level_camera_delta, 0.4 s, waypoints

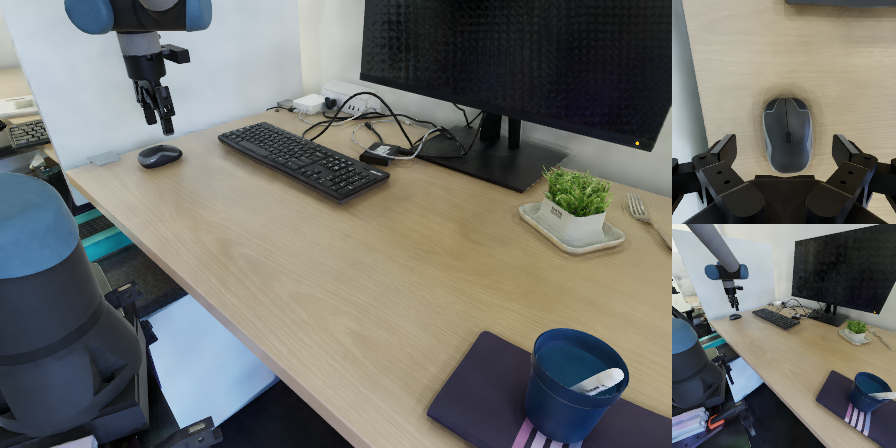R -392 331 917, -1 100 -1, 67 0 -75, 85. Camera 407, -1 54 84, 100 2 0

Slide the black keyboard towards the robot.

R510490515501511500501
